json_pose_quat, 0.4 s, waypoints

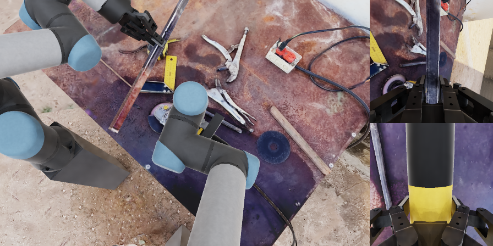R 343 -6 63, 1 0 -100, -99 -16 -1, 60. L 422 191 263, 24 -73 -64, 20 -61 77, 19. Camera 175 -143 909, 20 18 -96, 68 -73 0
{"right": {"position": [0.343, -0.006, 0.063], "rotation": [0.002, -0.762, 0.648, -0.003], "gripper": 0.060}, "left": {"position": [0.422, 0.191, 0.263], "rotation": [0.419, 0.894, 0.145, 0.067], "gripper": 0.019}}

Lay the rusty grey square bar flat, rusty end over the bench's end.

{"right": {"position": [0.340, -0.008, 0.074], "rotation": [0.000, -0.762, 0.647, -0.002], "gripper": 0.085}, "left": {"rotation": [0.420, 0.893, 0.145, 0.068], "gripper": 0.000}}
